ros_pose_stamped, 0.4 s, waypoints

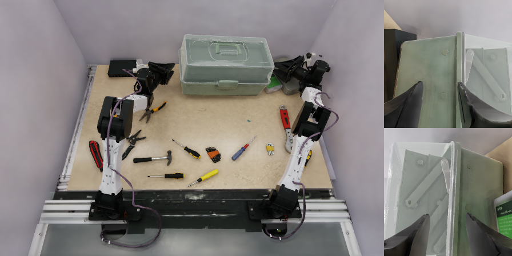R 641 -402 124, 74 67 -6, 7 -17 -98, 45. L 631 106 129, 91 -39 -12, 6 -15 99, 45. Camera -161 15 972, 48 -1 -88, -1 -100 0
right_pose: {position: {x: 0.6411, y: -0.4022, z: 0.1236}, orientation: {x: -0.690, y: 0.236, z: -0.330, w: 0.599}}
right_gripper: {position: 0.0445}
left_pose: {position: {x: 0.6308, y: 0.1056, z: 0.1289}, orientation: {x: 0.648, y: 0.374, z: 0.397, w: 0.532}}
left_gripper: {position: 0.0451}

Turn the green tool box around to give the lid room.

right_pose: {position: {x: 0.6401, y: -0.4009, z: 0.1068}, orientation: {x: -0.689, y: 0.261, z: -0.303, w: 0.604}}
right_gripper: {position: 0.0458}
left_pose: {position: {x: 0.6372, y: 0.1037, z: 0.1427}, orientation: {x: 0.629, y: 0.372, z: 0.413, w: 0.543}}
left_gripper: {position: 0.0457}
